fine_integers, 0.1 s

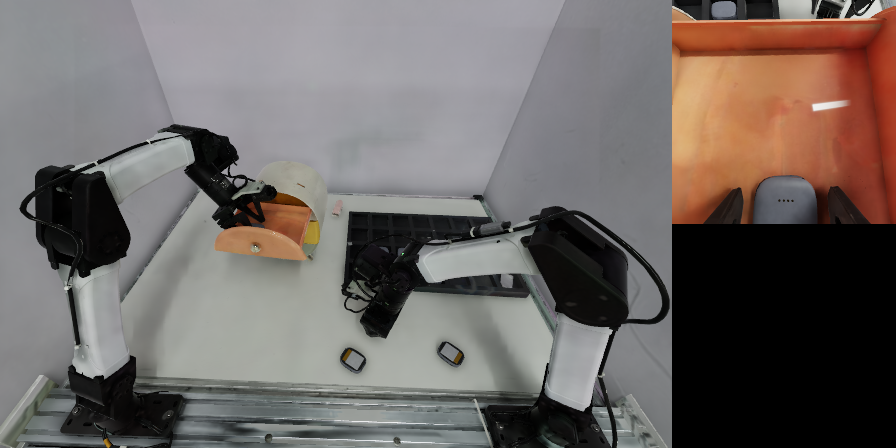R 213 -100 24, 9 15 -98, -86 50 0, 66. L 357 202 197, -9 -57 -81, -99 13 2, 58. Camera -174 2 672, 75 1 -66, 2 -100 2
21284,-9962,2363,-14893,25898,1291,6611,35704,20234,19716,17312,-19611,5348,5827

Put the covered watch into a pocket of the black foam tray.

21284,-9962,2363,-14893,25898,1291,6393,35693,20221,19718,17304,-19602,5350,5542
